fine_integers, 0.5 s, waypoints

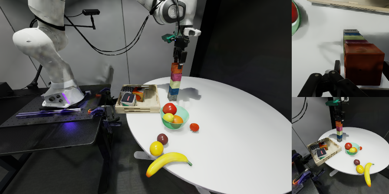R 679 10 253, 0 0 -100, 2 100 0, 74. Camera 394 -641 478, 11 82 -56, 99 -13 0
67922,1042,25333,-339,-31405,-11,7392

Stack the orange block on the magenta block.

66811,1057,29443,-323,-31425,-6,7365
